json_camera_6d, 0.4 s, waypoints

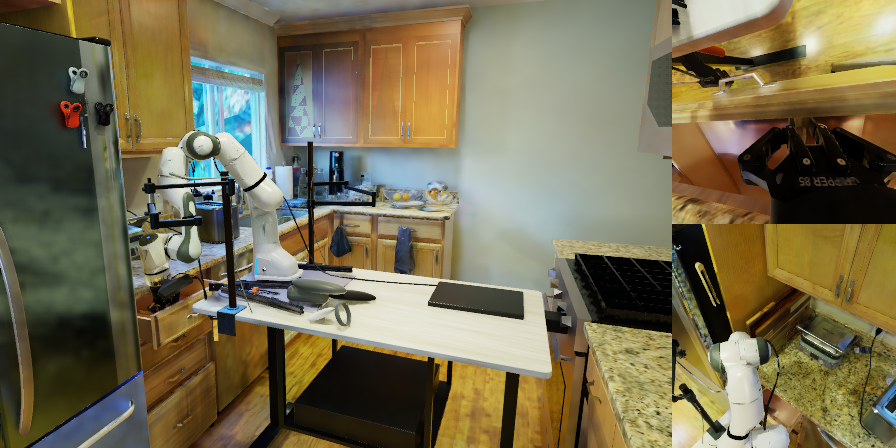R -649 362 1696, 5 91 42, -52 38 -77, 25. Camera 578, 0 -98 -20
{"arm": {"position": [-0.649, 0.362, 1.696], "rotation": [0.855, 0.178, -0.488, -0.517, 0.379, -0.768], "gripper": 0.025}}

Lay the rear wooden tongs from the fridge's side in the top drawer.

{"arm": {"position": [-0.657, 0.373, 1.704], "rotation": [0.862, 0.196, -0.467, -0.505, 0.392, -0.769], "gripper": 0.046}}
